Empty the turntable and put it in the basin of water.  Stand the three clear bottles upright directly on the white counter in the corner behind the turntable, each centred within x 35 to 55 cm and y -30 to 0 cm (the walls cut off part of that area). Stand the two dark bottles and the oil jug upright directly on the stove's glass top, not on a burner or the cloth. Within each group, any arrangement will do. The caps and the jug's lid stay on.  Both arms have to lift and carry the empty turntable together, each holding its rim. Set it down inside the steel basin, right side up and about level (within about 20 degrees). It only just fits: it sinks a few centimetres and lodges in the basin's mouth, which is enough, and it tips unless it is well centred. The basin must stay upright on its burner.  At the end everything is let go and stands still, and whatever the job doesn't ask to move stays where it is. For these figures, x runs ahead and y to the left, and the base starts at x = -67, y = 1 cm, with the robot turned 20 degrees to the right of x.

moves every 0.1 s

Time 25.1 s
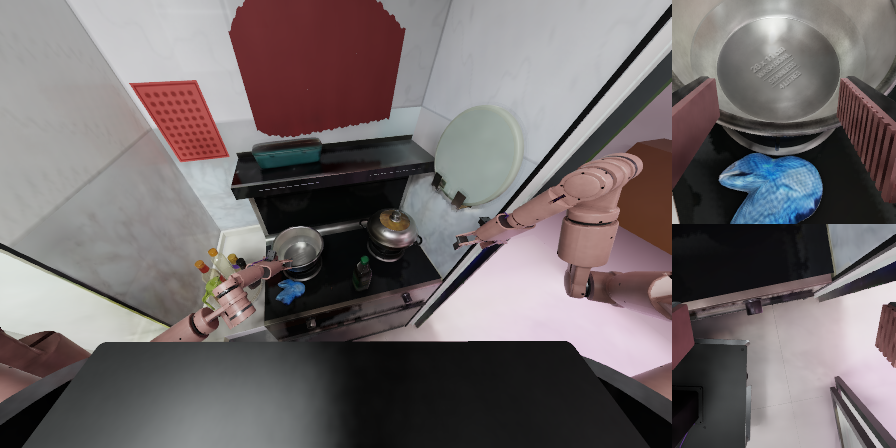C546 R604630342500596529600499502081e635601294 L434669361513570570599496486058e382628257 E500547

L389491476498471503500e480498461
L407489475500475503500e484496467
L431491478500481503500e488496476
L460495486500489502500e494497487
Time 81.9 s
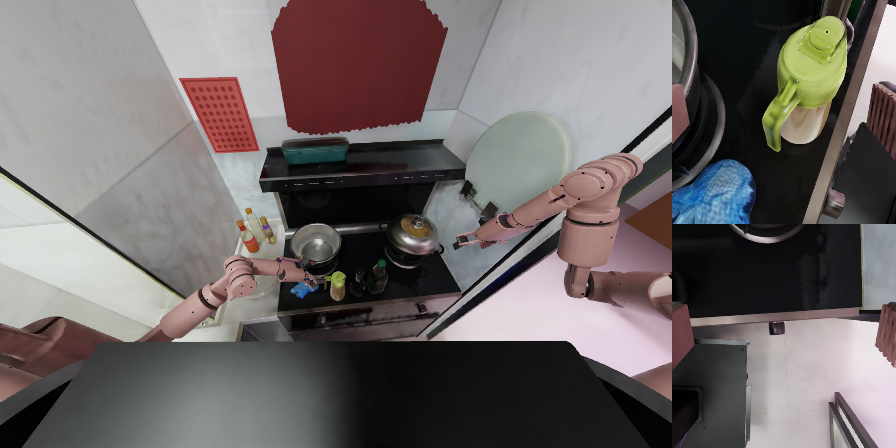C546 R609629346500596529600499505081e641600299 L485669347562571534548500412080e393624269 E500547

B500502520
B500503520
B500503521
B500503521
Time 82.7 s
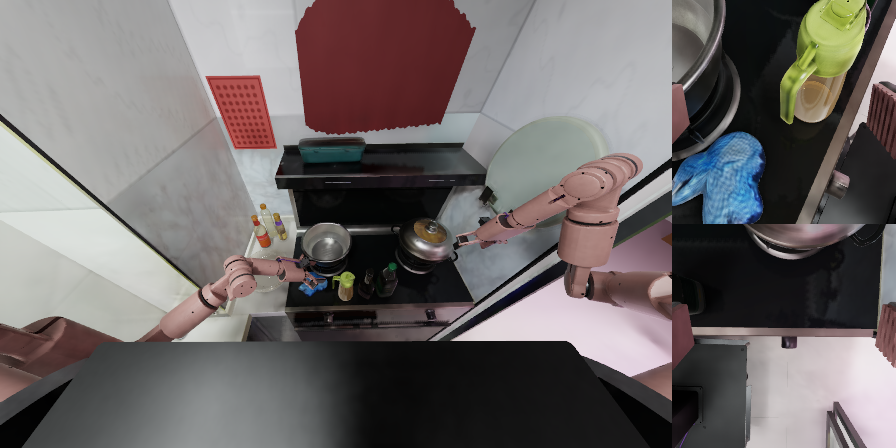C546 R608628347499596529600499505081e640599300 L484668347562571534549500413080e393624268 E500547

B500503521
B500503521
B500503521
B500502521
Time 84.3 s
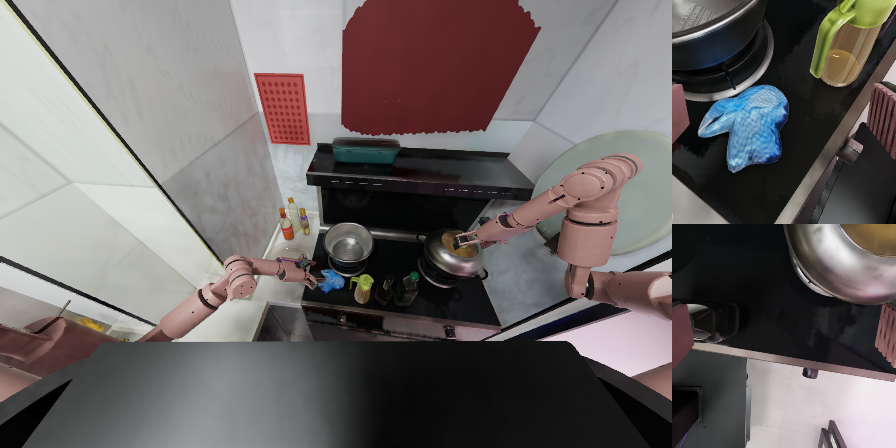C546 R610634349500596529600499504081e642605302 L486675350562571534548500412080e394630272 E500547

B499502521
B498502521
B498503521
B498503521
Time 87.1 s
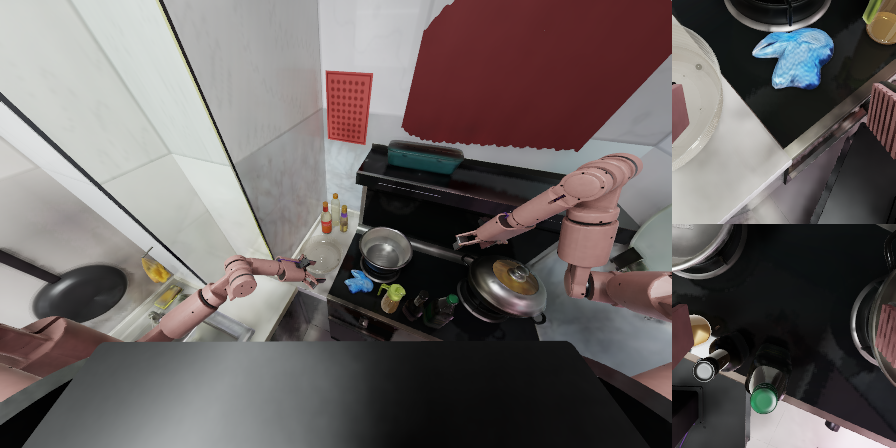C547 R608632345500596529600499505081e640603298 L484672345562571534549500413080e393628267 E500547

hold
hold
L499501501e500500499
L498503503499497501500e501500501
L497506505497494501500e503499503
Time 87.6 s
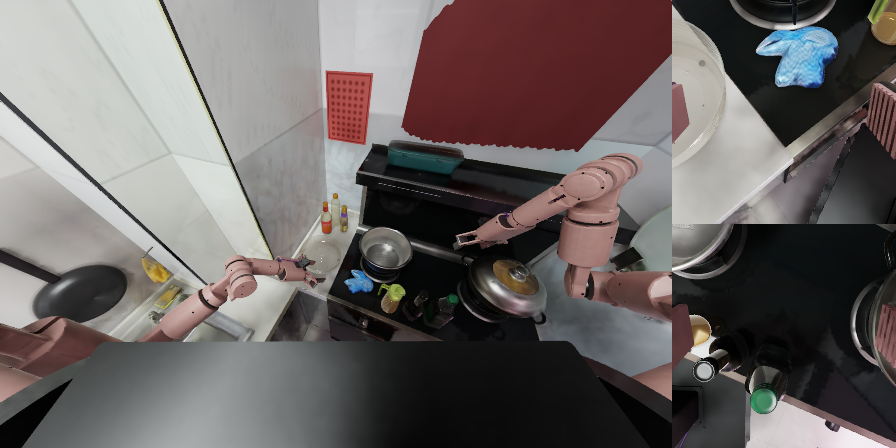C547 R608632345500596529600499505081e640603298 L483673346560572535552499414080e393628267 E500547

L496510508496493502500e505499505
L494513512494490502500e507498507
L493513514494488502500e508498508
L490514516494486503500e509497509
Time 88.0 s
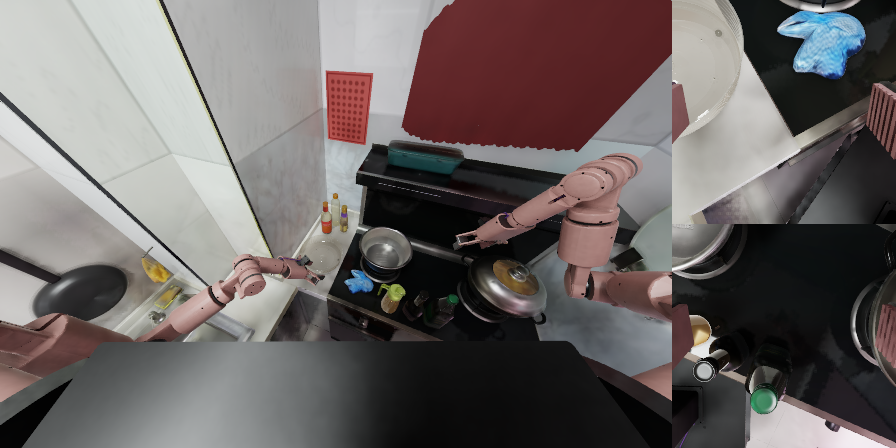C547 R608632345500596529600499505081e640603298 L480679351552577538565493425080e396627270 E500547

L490514517494485503500e510497511
L489514519494483503500e511496512
L487514521494481503500e511495512
L486512522496481502500e512495512
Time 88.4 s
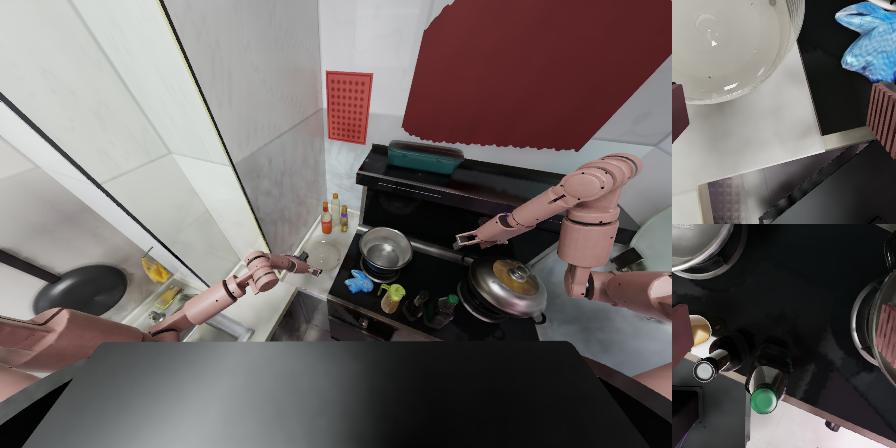C547 R608632345500596529600499505081e640603298 L474685359537582543584490446080e400625275 E500547

L486509522497480502500e512495512
L485508522497479502500e513494513
L486505523499480502500e513493513
L486502522500481501500e512493512
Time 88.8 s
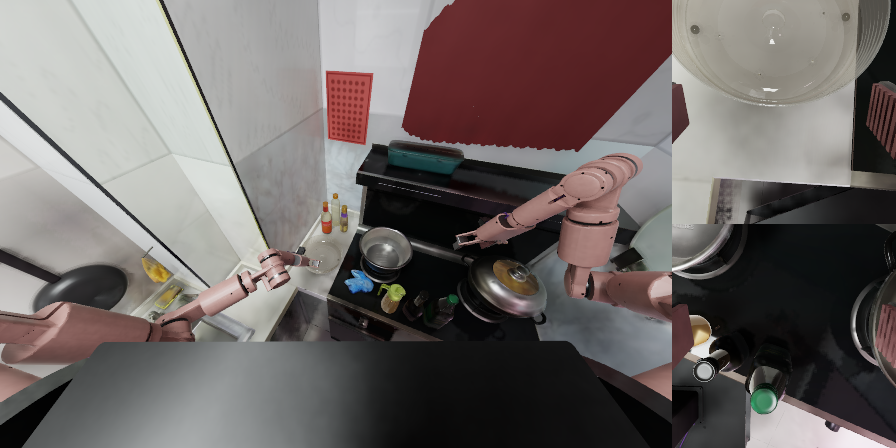C547 R608632345500596529600499505081e640603298 L468689368520585549597491476080e405623280 E500547

L486499522501481501500e512493511
L486498521502481500500e512493510
L488496519503483499500e510493509
L489495518504484500500e510493509
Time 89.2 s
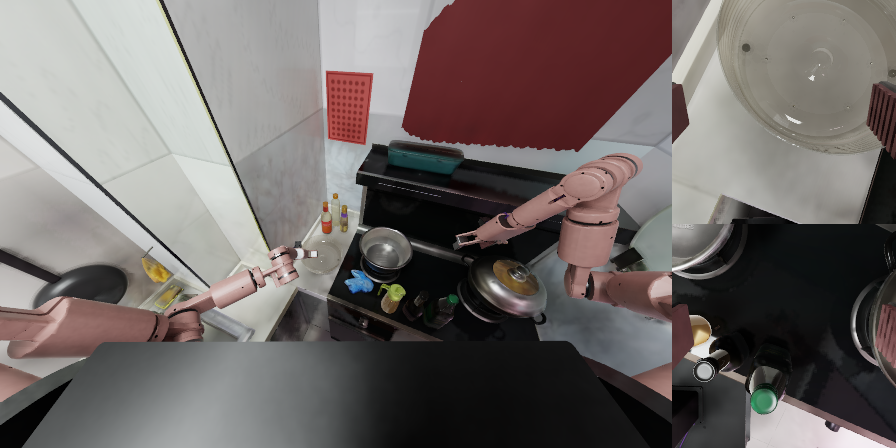C547 R608632345500596529600499505081e640603298 L462688376507583555600491501080e410620284 E500547

L490494517504485500500e510493509
L492493515504488499500e508494507
L493493512504490499500e506495505
L494495510503492499500e505496504
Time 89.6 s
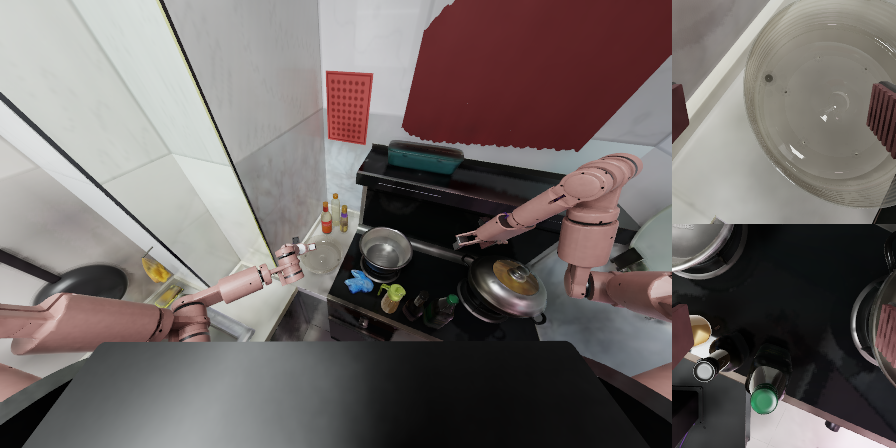C547 R608632345500596529600499505081e640603298 L458685383496579561597489521080e413617287 E500547

L496496507502494499500e504497503
L498497504502497500500e502498502
Le501499501
hold
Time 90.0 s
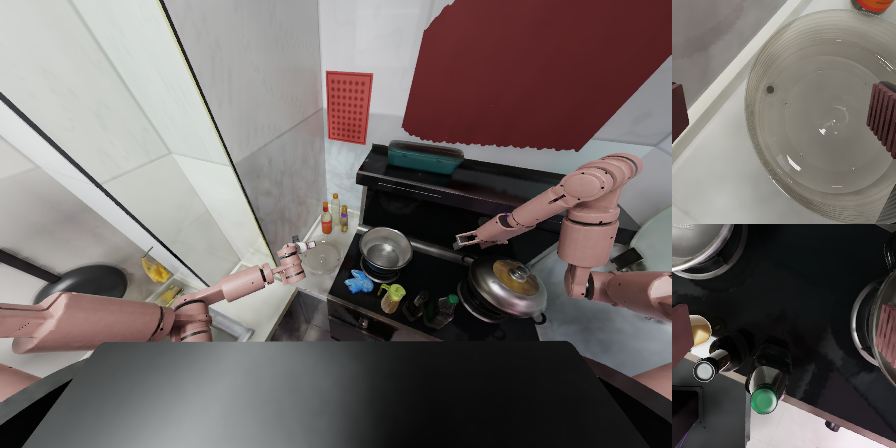C547 R608632345500596529600499505081e640603298 L457684384494578562596488524080e414617288 E500547

hold
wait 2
R497501502500501501500e498501500
R490504508500504504500e494503501
R481510515499507507500e488506502
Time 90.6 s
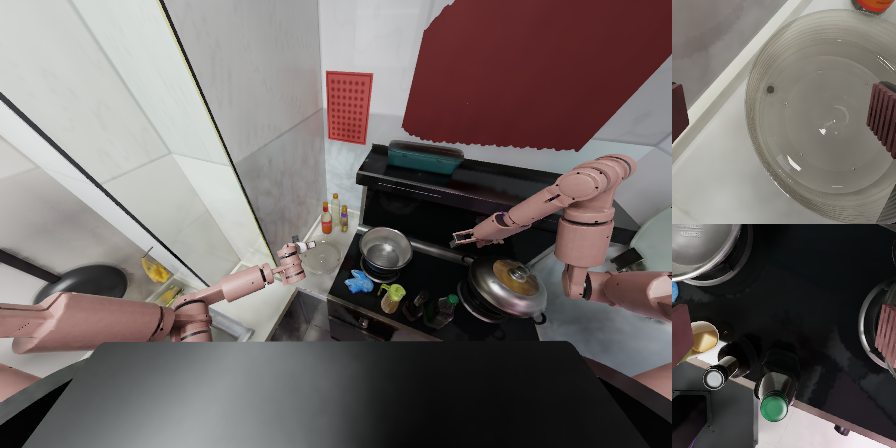C547 R606633346498595530600501503081e639603298 L457684384494578562596488524080e414617288 E500547

R472516521498510509500e481508503
R464521525497513511500e475510503
R458528528496515511500e469510504
R453535530496516508500e465510504
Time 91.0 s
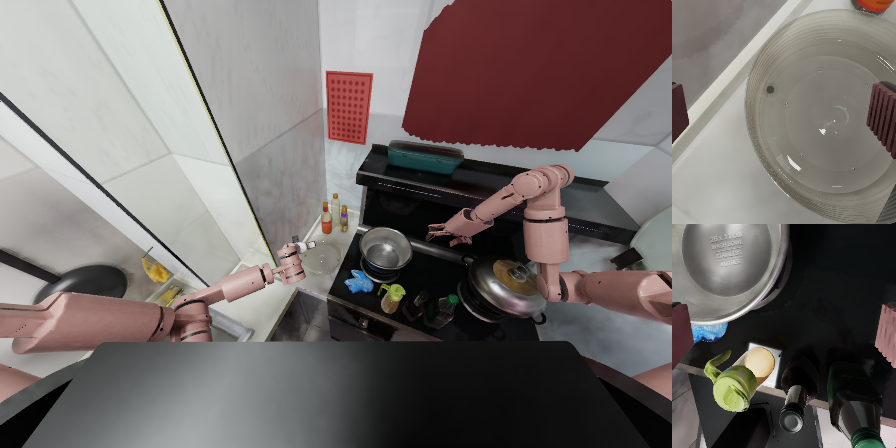C547 R589644359489596527596517479081e626608299 L457684384494578562596488524080e414617288 E500547

R449542528496515505500e461508504
R447547524497513502500e458507502
R446549521500511499500e456505501
R445547517503508496500e456502500
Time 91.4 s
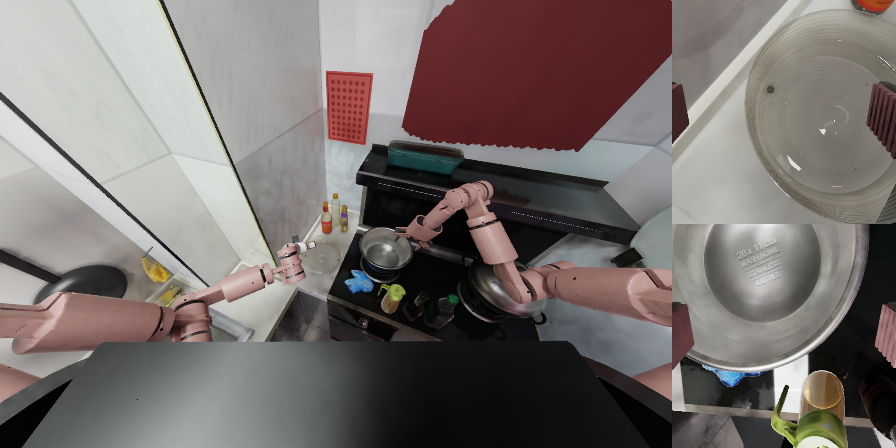C547 R570661370492596528590519462081e611611300 L457684384494578562596488524080e414617288 E500547

R443545513505505493500e454499499
R443539512509500491500e454496499
R442529512513496491500e457495497
R442519511516492492500e460493496
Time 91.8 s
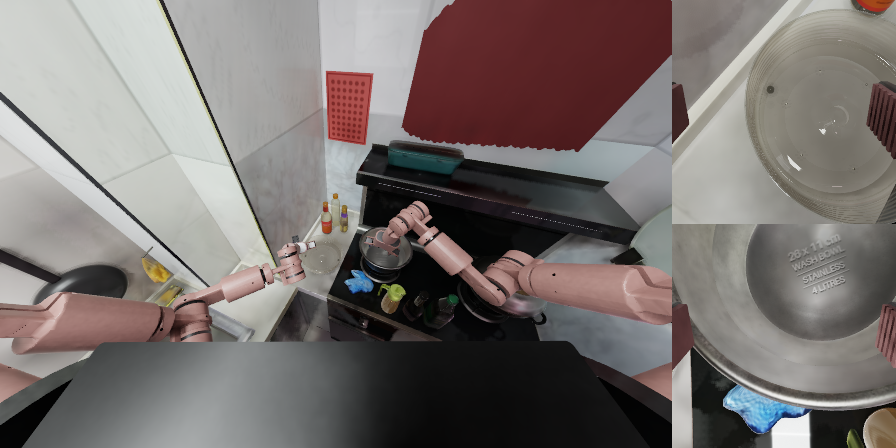C547 R544679377505590544592513463081e591609299 L457684384494578562596488524080e414617288 E500547

R442510511517489492500e463492495
R444502509517488494500e466490495
R444495507517486496500e472491495
R450492505515486496500e476492495
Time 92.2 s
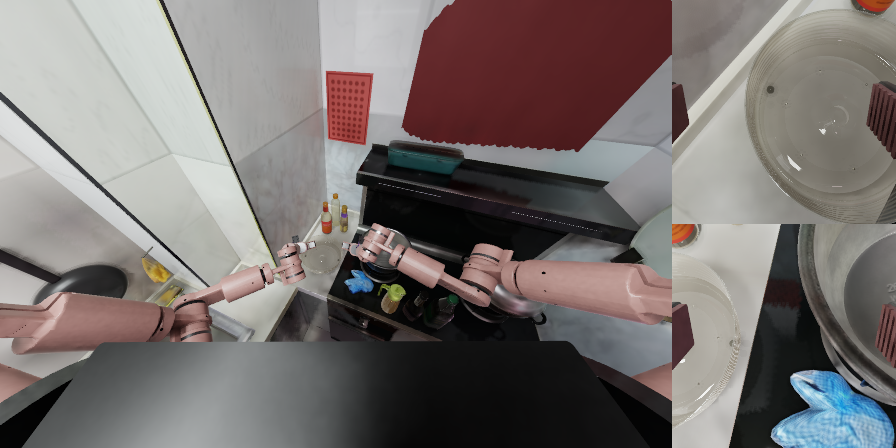C547 R520679381501575566598512484081e578606297 L457684384494578562596488524080e414617288 E500547

R458491503512488497500e480492495
R468492501509490498500e486494497
R481495500505494499500e493497498
R494498500e497499499
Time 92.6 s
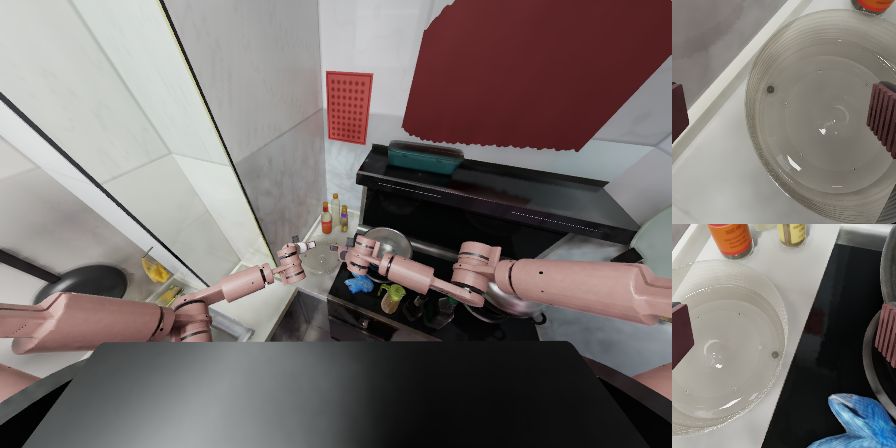C547 R509677381495567574599511498081e572604295 L457684384494578562596488524080e414617288 E500547

hold
hold
hold
hold
R499505503500500500460 L498504501500500500460
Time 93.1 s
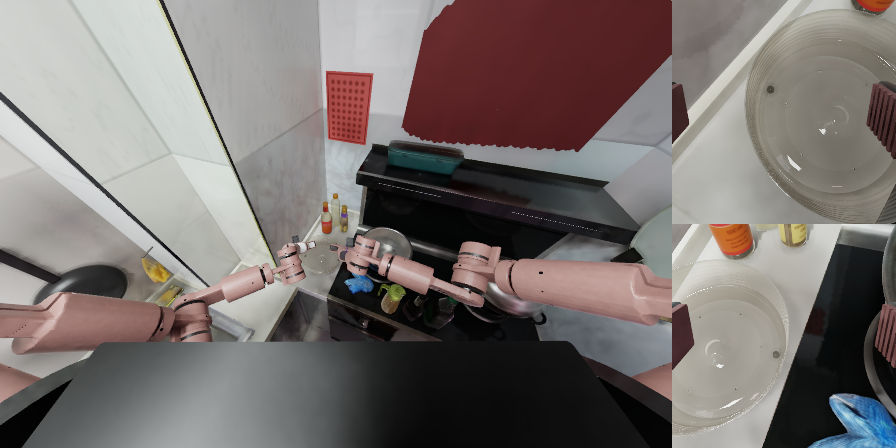C547 R509677381494567574599511498081e572603295 L457684384494578562596488524080e414617288 E500547

R499510506500500500460 L497508503500500500460
R499511508500500500460 L497509504499500500460
R499511508500500500478 L497508504500500500478
R500511508500500500493 L496508504500499500493
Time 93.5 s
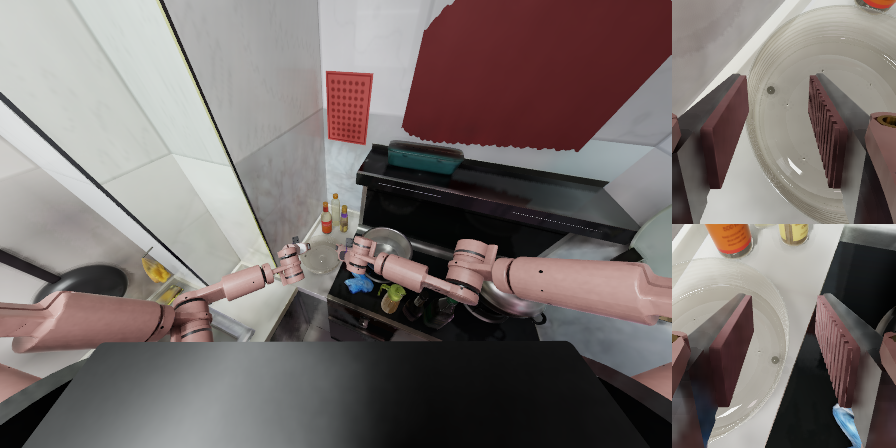C547 R509682385494567574599511498031e567600295 L456688385494578562596488524030e414616289 E500547

R499511507 L496508504
R499511507 L497507504
R499509506 L497507503
R498509505 L497507503
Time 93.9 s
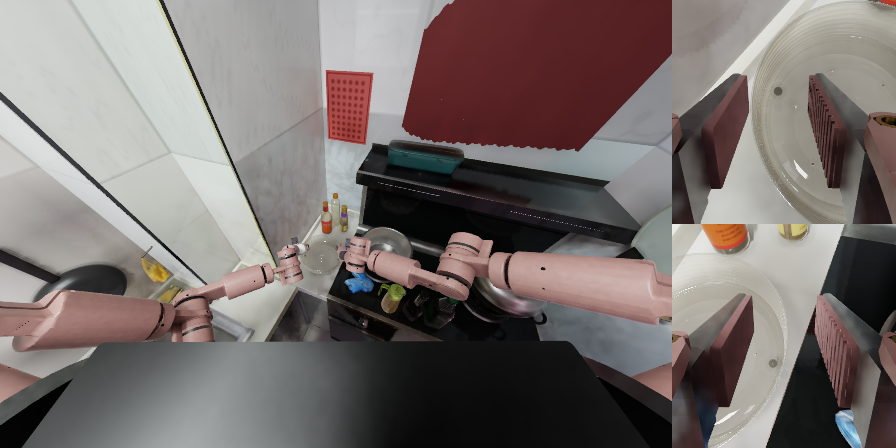C547 R508685388494567574599511498031e559594295 L455691387493578562596489525030e414616290 E500547

R499512507 L497510503
R499513508 L497511504
R500513508 L497511504
R500513508 L497510504
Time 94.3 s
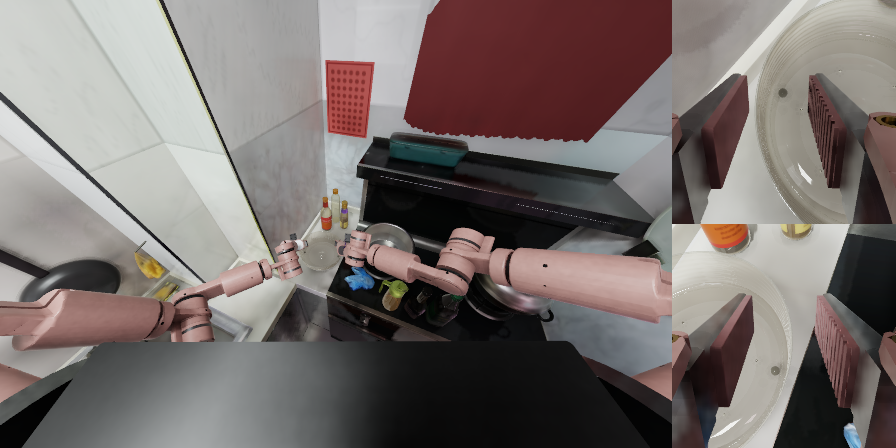C546 R506680392495567574599511497031e556590298 L451684390494578562596489524030e410614293 E500547

R499513508 L497510504
R499513508 L497510504
R499511507 L497509503
R500510507 L498508503
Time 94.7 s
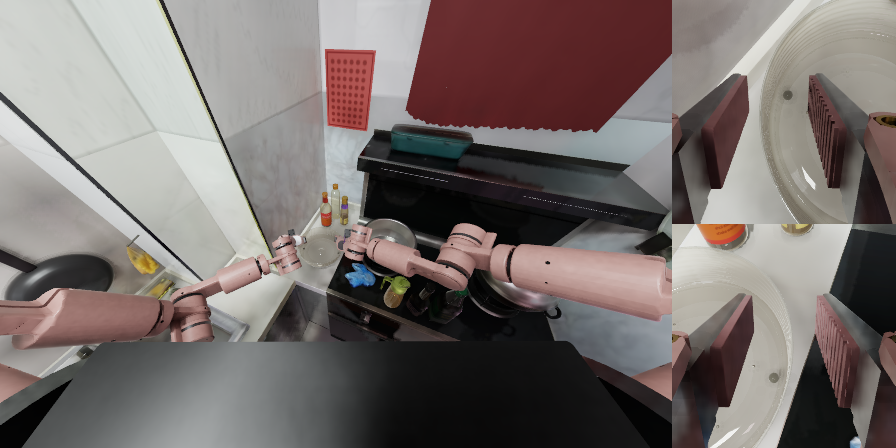C546 R507674398494567574599511497031e558586302 L452677393494578562596489524030e411612296 E500547

R500510506 L498508503
R500509506 L498507503
R499508505 L498506503
R499507505 L499506502
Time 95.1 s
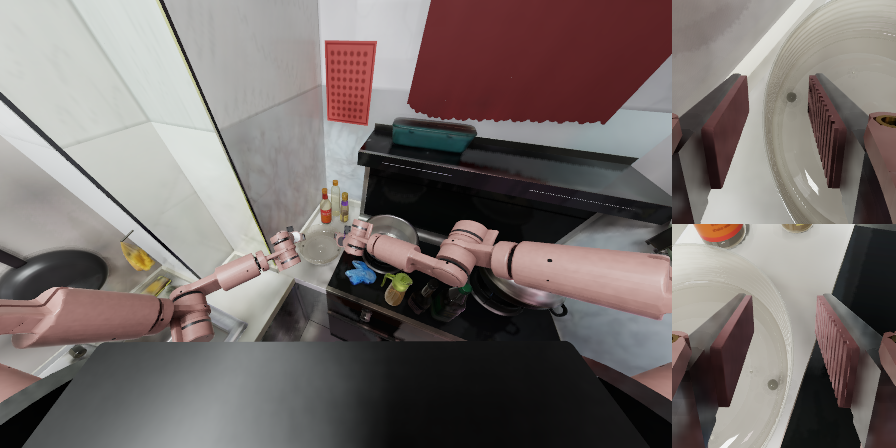C546 R508674397494567574599511497031e558586300 L452676392494578562596489524030e412613294 E500547

R500507504 L499506502
R500506504e496509495 L499505502e497504502
R500506503 L499503502
R500508501 L498504502
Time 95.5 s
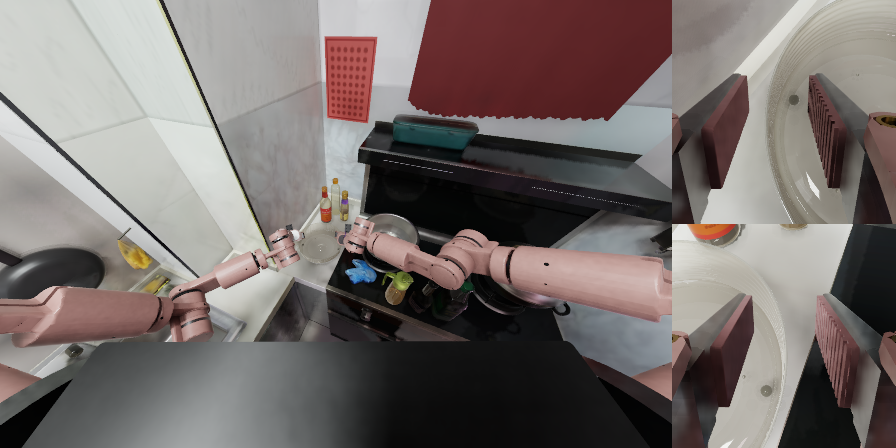C546 R508673398495567574599511497031e557585298 L451674392494578562596488525030e411612294 E500547

R500505501 L498503501
R499504502 L499504501
R499504502 L500503501
R500504502 L499503501
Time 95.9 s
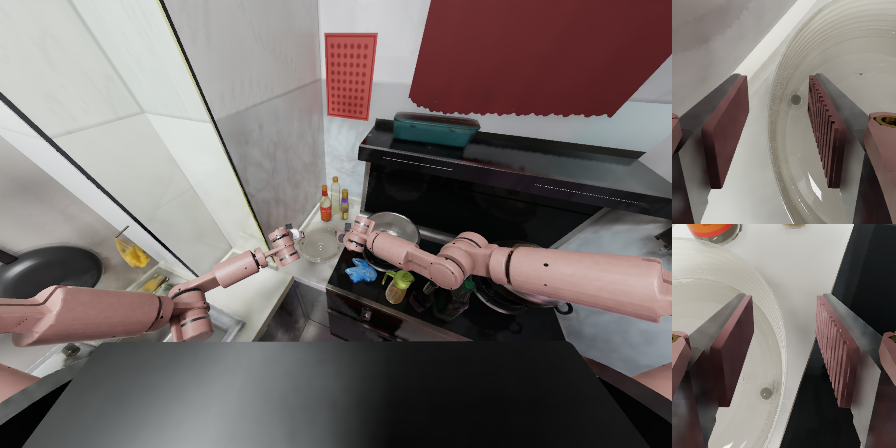C546 R508672399495567574599511497031e556585298 L451673392494578562596488525030e411612294 E500547

R500504501 L499502501
R500504501 L499502500
R499503502 L500503501
R500502501 L500502501
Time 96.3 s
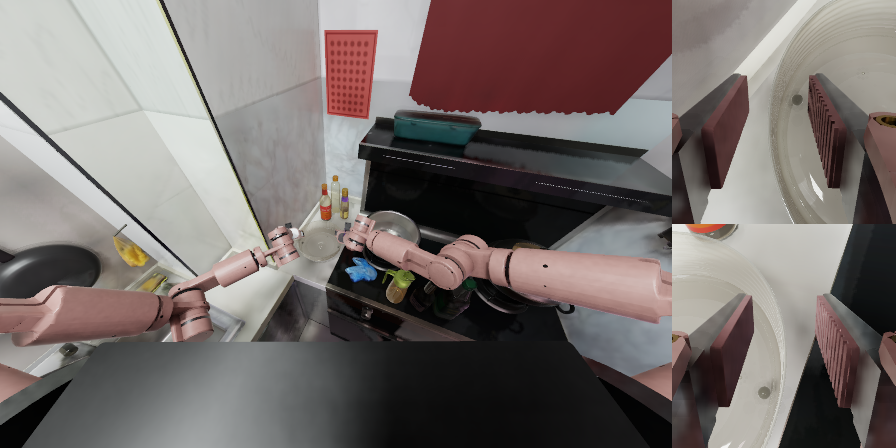C546 R506673401495568574599511497031e553587300 L448673394494578562596489525030e408613296 E500547

R499502501 L499502501
R500502502 L499502501
R500503502 L499503500
R500504501 L500502500
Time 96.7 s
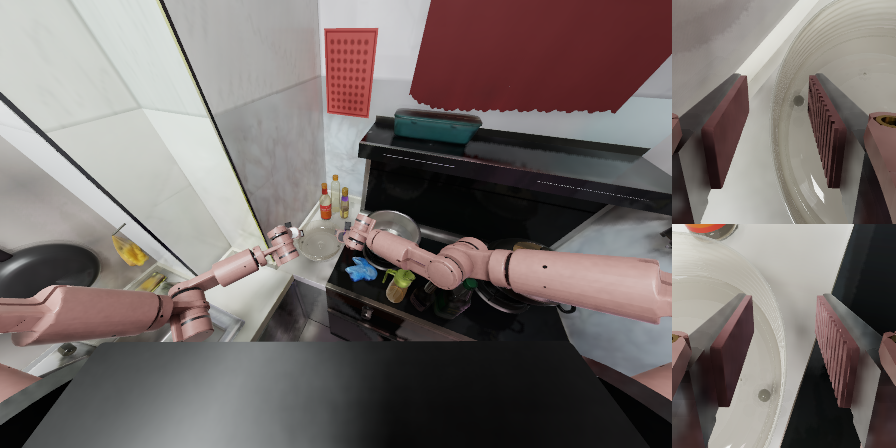C547 R508673400495568574599511496031e555587298 L450673394494578562596489524030e410613296 E500547

R500504501 L500502501
R500502501 L499502501
R499503501 L500502501
R499503501 L500501500
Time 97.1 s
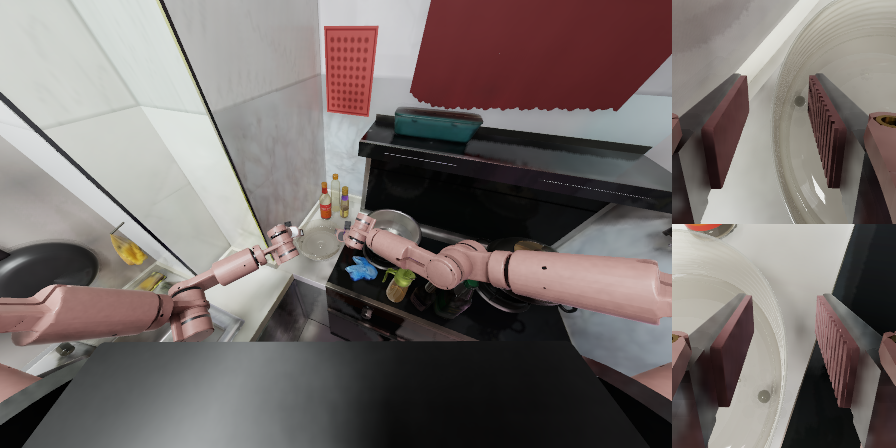C547 R508673401495568573599511496031e554587298 L450672394494578562596489524030e410613296 E500547

R500502501
hold
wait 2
R499505500 L500505500
R499509501 L500510500
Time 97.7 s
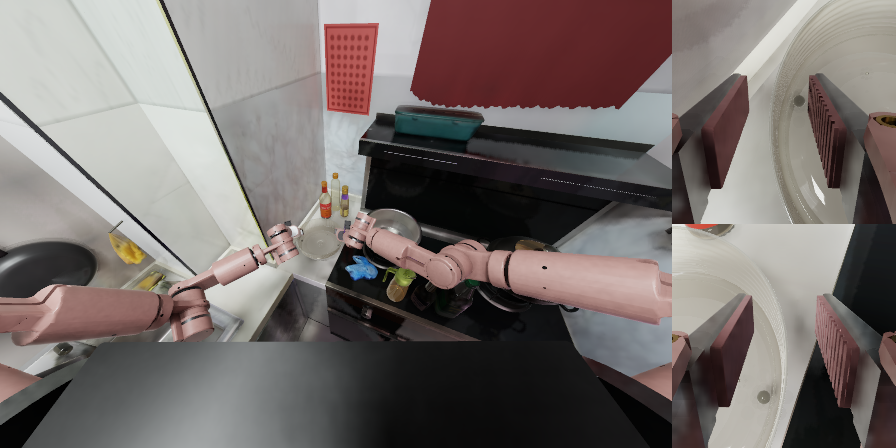C547 R505672401496568574599511495031e549586297 L447671395495578562597488522030e405613298 E500547

R499511502 L500512501
R499510502 L501510501
R499509501 L501509500
R499508501 L501508500
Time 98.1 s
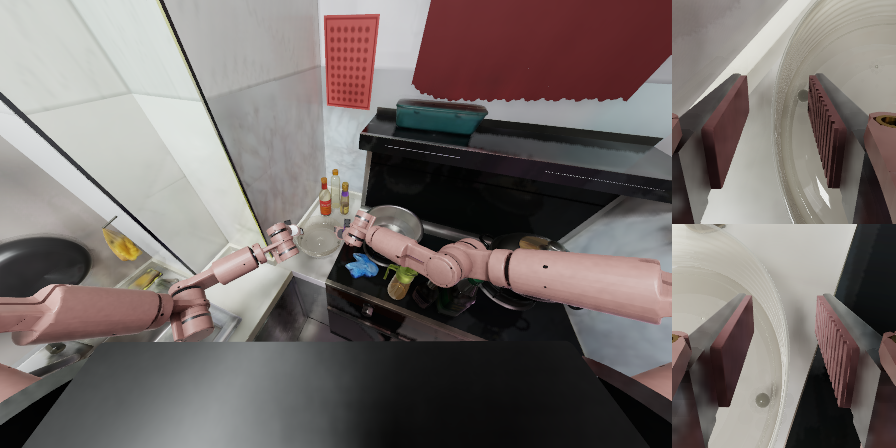C546 R508672401494567574599511497031e556588298 L451673393493578562596489525030e412615295 E500547

R500507501 L500506500
R500506501 L500506500
R499506501 L500506500
R499506501 L500506500
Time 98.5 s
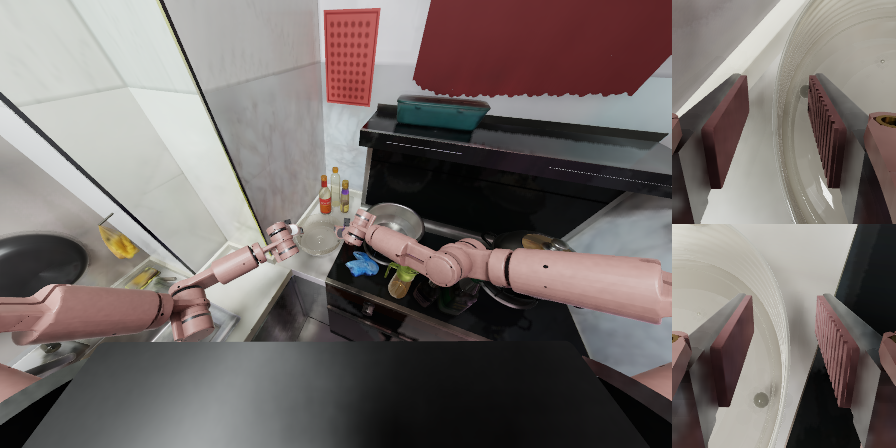C546 R506668401494567574599511498031e553584298 L449668393493578562596489525030e410611295 E500547

R500505501 L501505500
R500504500 L500504500
R499505500 L500504500
R499505501 L500504500
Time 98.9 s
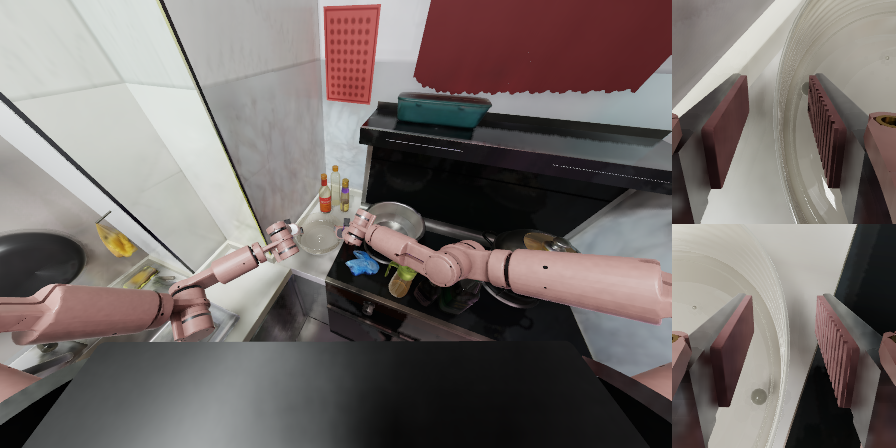C546 R503667403495568574599511497031e550582300 L447666395493578562596489525030e407610298 E500547

R500503501 L500504500
R500503500 L501503500
R499503500 L501503500
R500504500 L500503501
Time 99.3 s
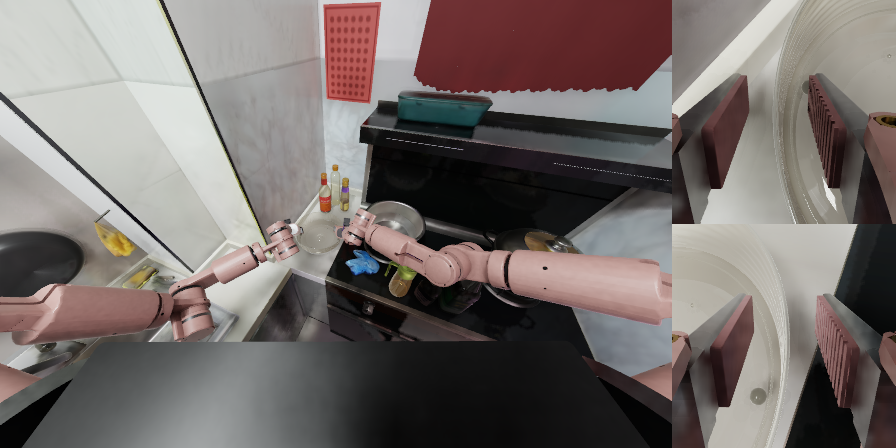C546 R503666403494568573599511497031e550582300 L447666395493578562596489525030e407609298 E500547

R500504500 L500503501
R500503501 L500502500
R499503501 L500503500
R499503500 L500504500
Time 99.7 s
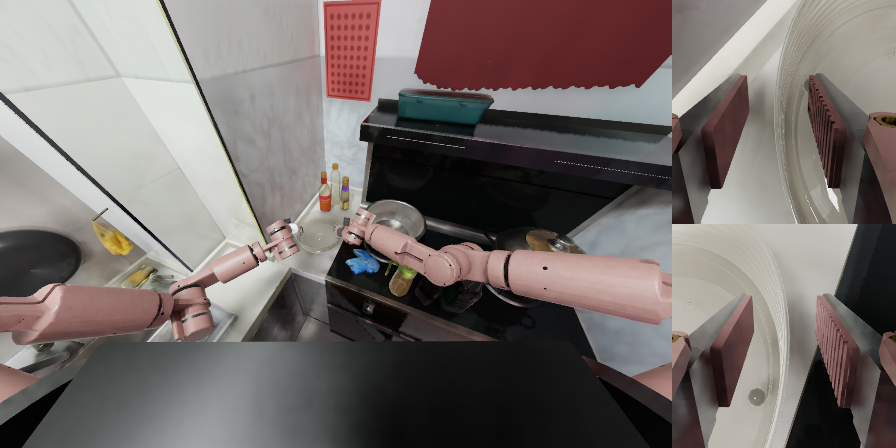C546 R508668403495568574599511497031e554583299 L451668395493578562596489525030e412611297 E500547

R500503500 L500503500
R500503501 L500503500
R500503500 L500502500
R499503500 L500503500
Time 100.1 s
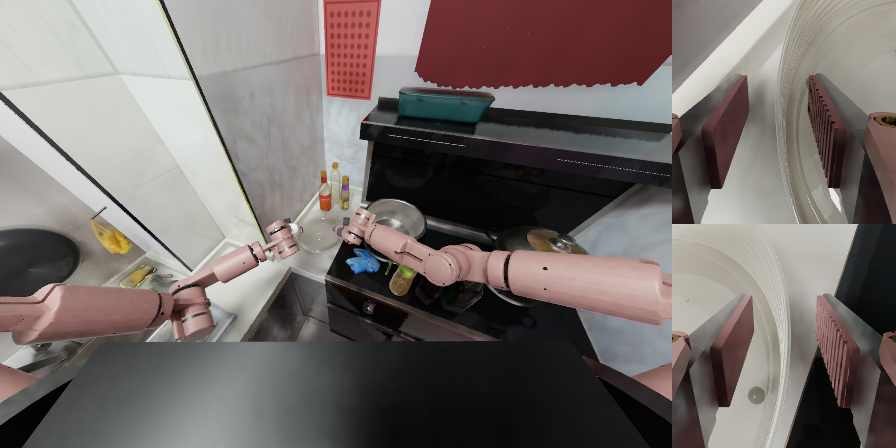C546 R508668401495568573599511497031e554583297 L452667394493578562596489525030e412611296 E500547

hold
hold
hold
hold
R500500501500501500469 L500501499500500500470
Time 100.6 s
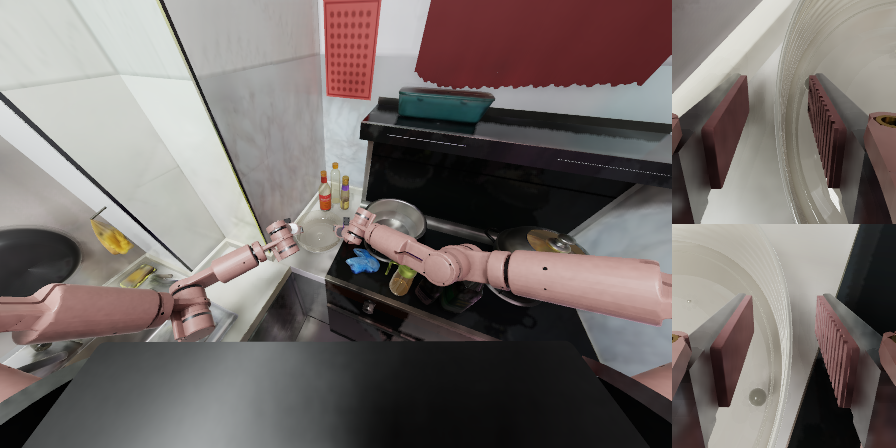C546 R508668402495568573599511497025e554583297 L452667394493578562596489525024e412611296 E500547

R500500500500500500469 L500501500500500500470
R500501500500500500481 L500502500500500500482
R501499500500500500495
R499499500500500500495
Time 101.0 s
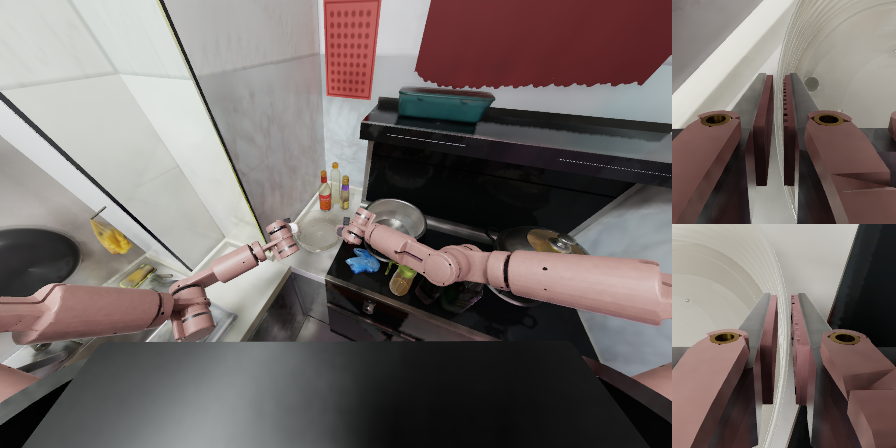C546 R508668402495567574599511497006e554583297 L452667394494578562596489524005e412611296 E500547

R500500500500500500495
R500494500 L500494500
R500488499 L500487499
R500485499 L500485499
R500484500 L500485499
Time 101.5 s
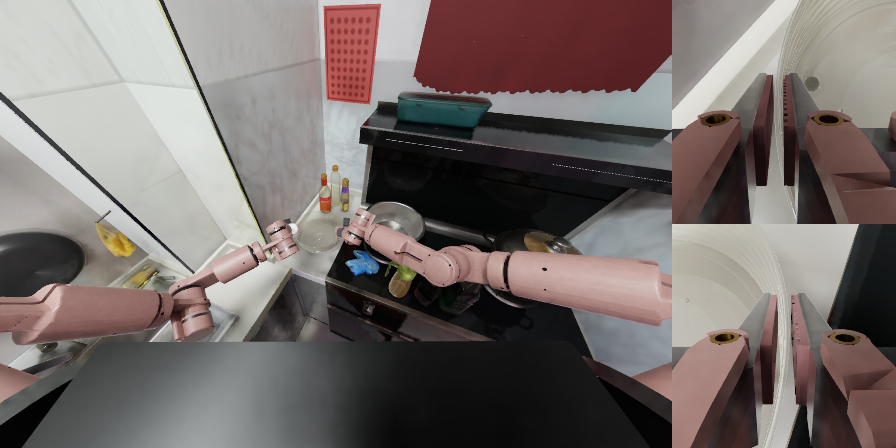C546 R503665403494568573599511497006e549580299 L447665395493579562596489525005e407609298 E500547

R500484500 L500485499
R500485499 L500485499
R500485499 L500484499
R500486499 L500486499
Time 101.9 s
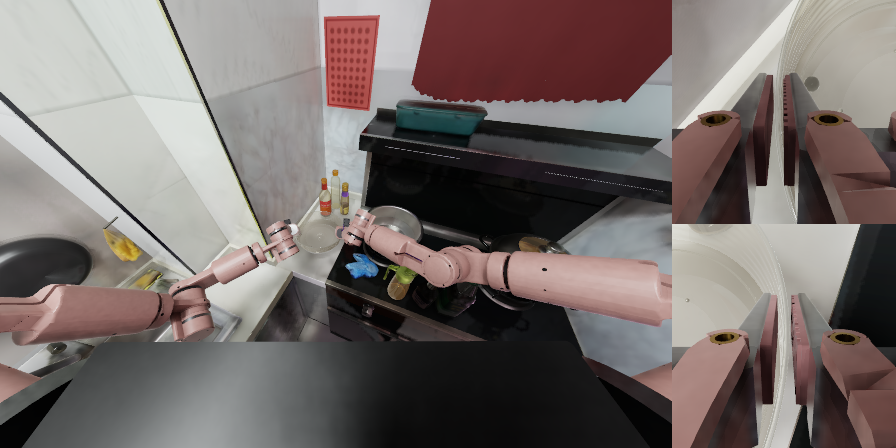C546 R508671400494568573599511498006e554586297 L451670392493579561596489525005e412614295 E500547

R500486499 L500486499
R500485498 L500486498
R500485498 L500485498
R500485498 L499484498
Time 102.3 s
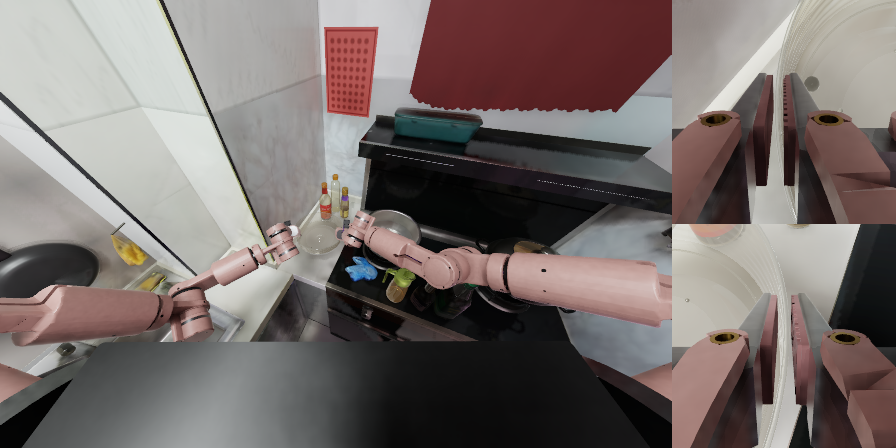C547 R507671401495568573599511497006e552585297 L450670393494579561596489524005e410613296 E500547

R500485498 L500485498
R500484498 L500485498
R500484498 L500485498
R500486498 L500486498
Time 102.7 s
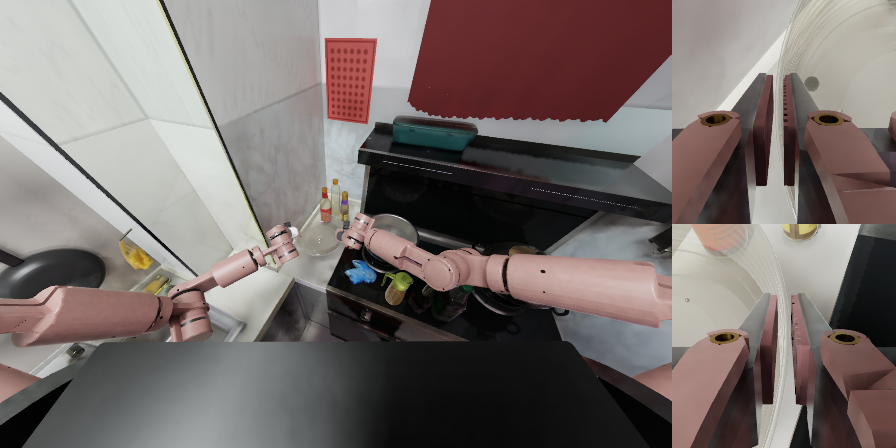C546 R508665401495568573599511497006e553580298 L451665393494579562596489525005e411607296 E500547

R500486498 L500486498
R501486498 L500486497
R500485498 L500485498
R500485498 L499485498
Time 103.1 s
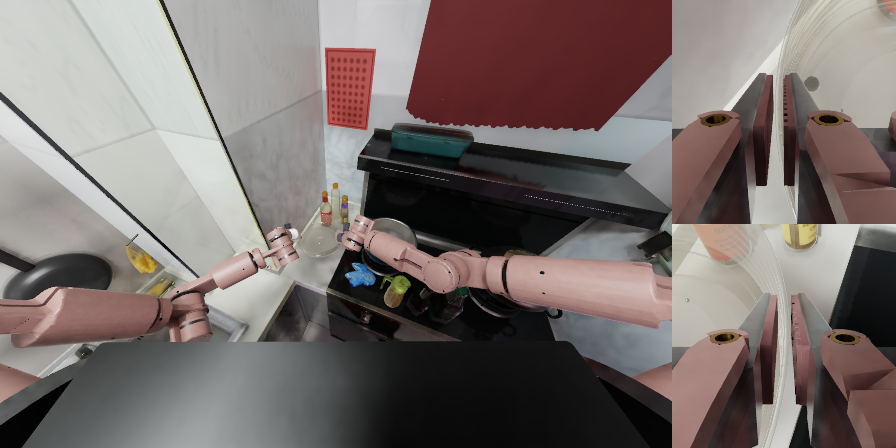C546 R506669402495568573599511497006e552582299 L450668394493579561596489525005e410610297 E500547

R500484498 L500485497
R500484498 L500485497
R500485498 L500484498
R500486498 L499486498
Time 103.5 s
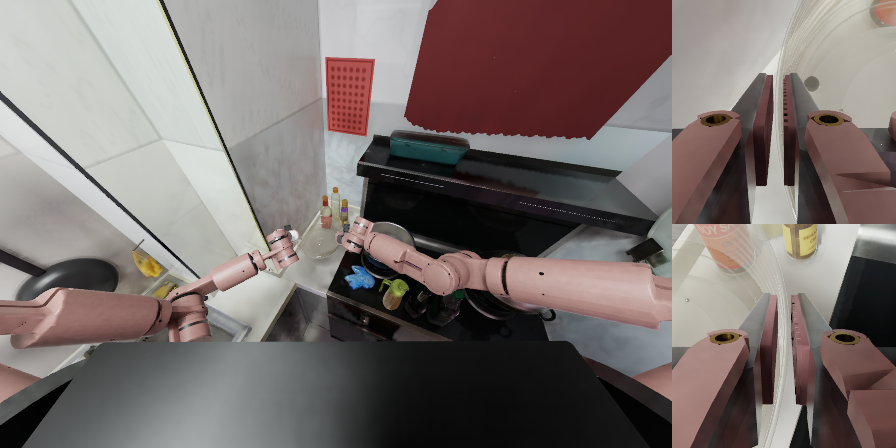C546 R508670402495568573599511497006e554583299 L452669394494579562596489524005e411611297 E500547

R500486498 L499486498
R500485498 L500485498
R500485498 L500485498
R500485498 L500485498
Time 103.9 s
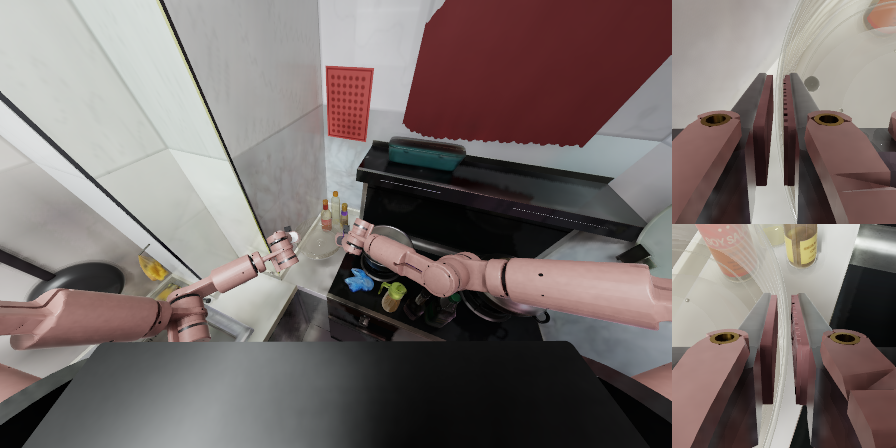C546 R509672400495568573599511497006e555585297 L453672392493579561596489525005e412612295 E500547

R500485498 L500485497
R500485498e499480502 L500485497
R500485498e499479502 L500485498
R500485499 L500487498
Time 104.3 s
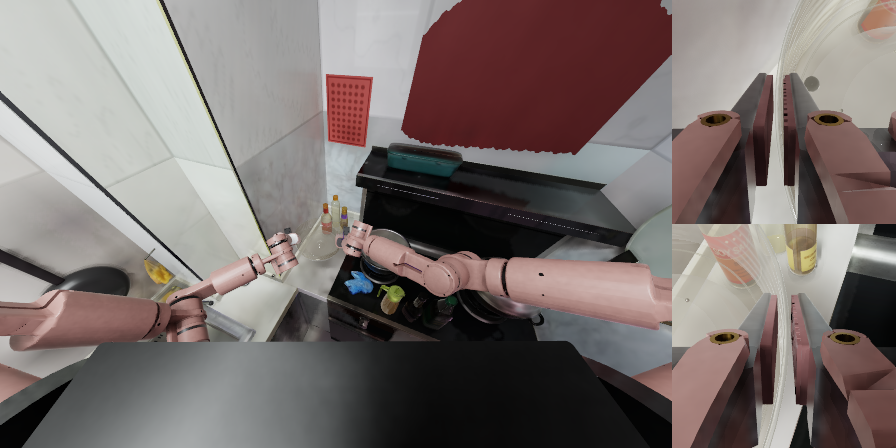C546 R505671400495568574599511497006e550584298 L449671392494579562596489524005e407612296 E500547

R500492499 L500492499
R500497500 L500497500
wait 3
B499496495
B500491489
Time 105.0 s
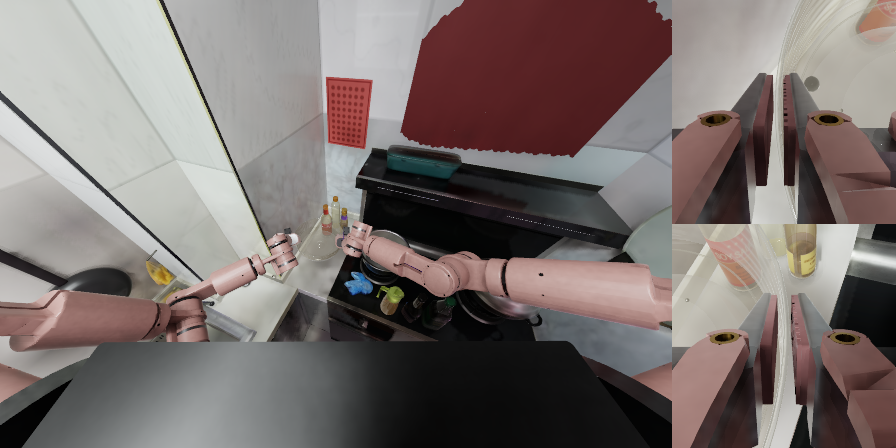C546 R509675396495568574599511497006e555587295 L453675389494579562596489524005e412615293 E500547

B500487484
B501483483
B502482481
B502481480
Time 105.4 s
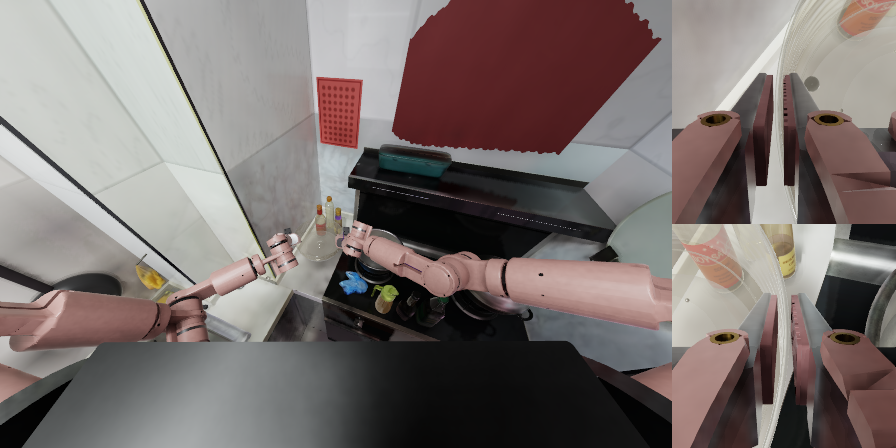C546 R508670400495568574599511497006e553582298 L451670392494579562596489524005e410610296 E500547

B502481481
B502481481
B502481481
B503481480
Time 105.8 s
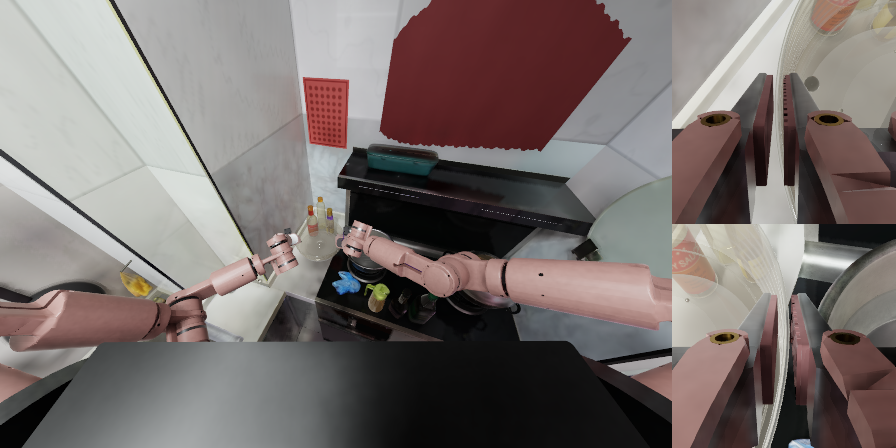C546 R508675396495568573599511497006e554587295 L452675388493579562596489525005e411615292 E500547

B503481480
B503481480
B502481480
B502481481
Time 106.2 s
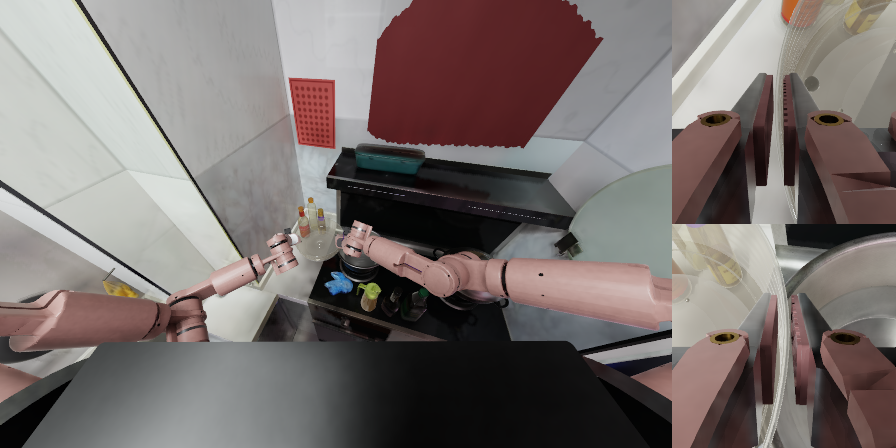C546 R508674399495568574599511497006e553586298 L451674391494579562596489524005e410614295 E500547

B502481481
B503481481
B503481480
B503482480
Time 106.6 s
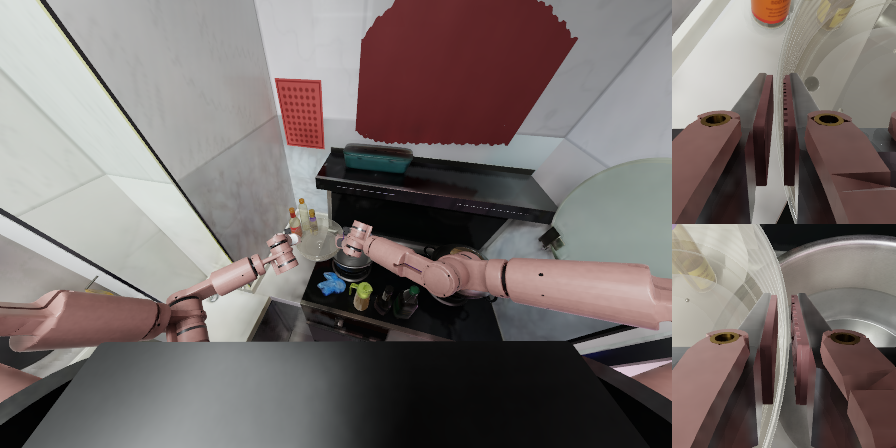C547 R506674397494568573599511498006e553585296 L450673389493579562596489525005e409613292 E500547

B502482480
B502482480
B502481481
B503481481
